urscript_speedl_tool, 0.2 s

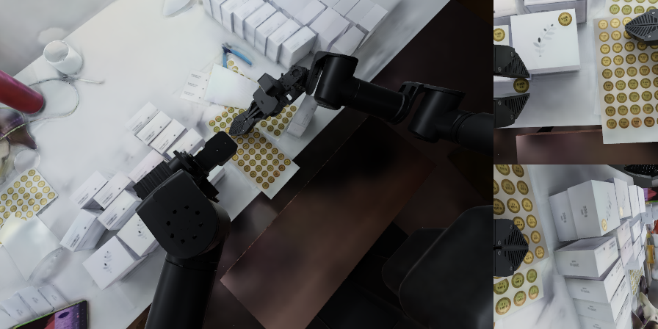R -40 740 264, -72 53 -45, -50 6 86, 0. L -101 623 60, 0 100 1, 67 1 -74, 20. Camera 763, 0 98 21, 100 0 0

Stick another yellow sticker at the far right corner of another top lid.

speedl(in_tool([0.000, 0.000, 0.000, 0.00, 0.00, 0.00]), a=5) # right
rq_move(255) # right
speedl(in_tool([-0.261, -0.144, 0.004, -0.02, -0.03, -0.25]), a=5) # left
rq_move(220) # left
